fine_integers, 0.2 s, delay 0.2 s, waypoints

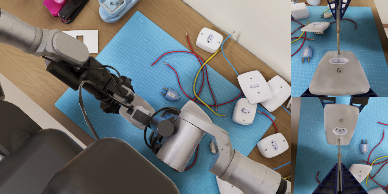R 252 8 133, 4 29 -96, 98 19 10, 10. L 244 102 72, 7 -79 -61, -100 -10 0, 37. Camera 152 -17 1127, 14 11 -98, 64 -77 0
25233,833,13254,-18722,-22999,-3756,960,24393,10199,7219,17680,-16055,8644,3682

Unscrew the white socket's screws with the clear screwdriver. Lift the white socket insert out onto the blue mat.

24866,863,13465,-15886,-25994,-5744,0,24381,10144,7244,17667,-16060,8653,2044
